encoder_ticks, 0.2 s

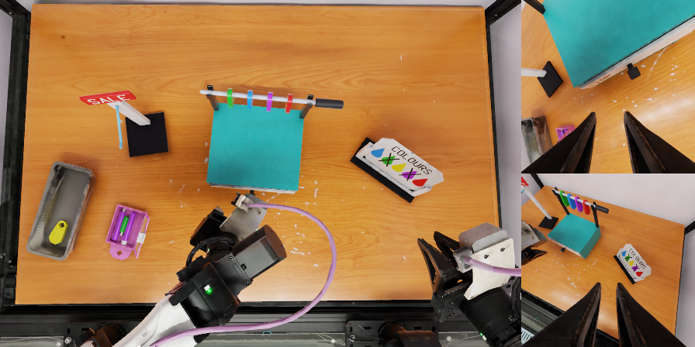R joints 1 51 66 -63 -14 -14, 235 -262 281, 65 25 -72, 35 -94 0, 18. L joints -56 99 69 -47 -26 -17, 264 58 104, 48 8 -88, -48 -81 -33, 35. Camera 298 -3 755, 8 -2 -100, 0 -100 2
2056,2629,2801,1335,1894,1886,18,1413,3170,2833,1513,1752,1852,35

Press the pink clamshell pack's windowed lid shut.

2056,2629,2801,1335,1894,1886,18,1462,3110,2799,1366,1773,2208,36
